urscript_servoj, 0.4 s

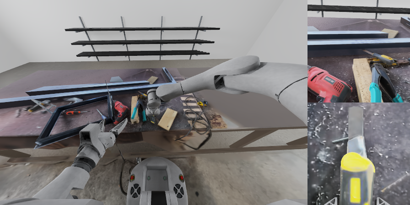R joints 37 -16 -119 -95 150 -1 -58, 526 42 33, 34 4 -94, 9 -100 -1, 37. L joints 129 -4 -7 -163 -6 16 -7, 348 253 227, 93 -1 -36, 0 -100 4, 119. Base. Camera 64 27 653, 71 0 -70, 0 -100 0
servoj([0.6438, -0.2708, -2.0738, -1.6569, 2.6133, -0.0190, -1.0071]) # right
rq_move(176) # right
servoj([2.2436, -0.0784, -0.1300, -2.8482, -0.1074, 0.2793, -0.1183]) # left
rq_move(2) # left
set_base([0.000, 0.000, 0.0000])

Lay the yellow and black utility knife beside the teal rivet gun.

servoj([0.6670, -0.2414, -2.1126, -1.6424, 2.6432, -0.0048, -0.9778]) # right
rq_move(127) # right
set_base([0.000, 0.000, 0.0001])
